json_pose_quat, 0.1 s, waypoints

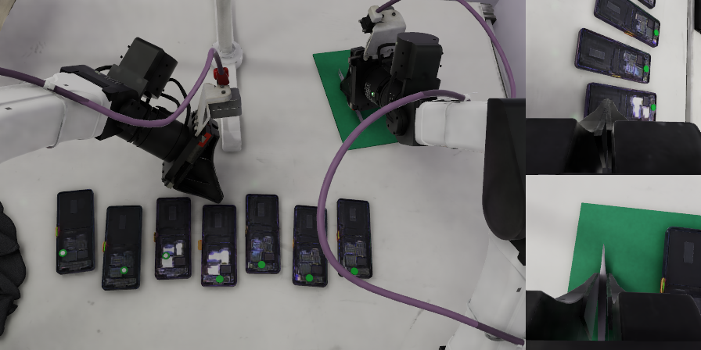R 526 -240 22, 80 27 -53, 31 -95 -3, 8. L 291 -9 60, -24 -84 -48, -83 -7 55, 0. Camera -2 4 722, 44 -11 -89, -2 -99 11
{"right": {"position": [0.526, -0.240, 0.022], "rotation": [0.087, -0.866, -0.129, -0.474], "gripper": 0.008}, "left": {"position": [0.291, -0.009, 0.060], "rotation": [0.486, 0.717, -0.476, 0.152], "gripper": 0.000}}

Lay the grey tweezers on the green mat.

{"right": {"position": [0.530, -0.245, 0.022], "rotation": [0.078, -0.861, -0.130, -0.485], "gripper": 0.000}, "left": {"position": [0.291, -0.009, 0.059], "rotation": [0.485, 0.717, -0.479, 0.151]}}
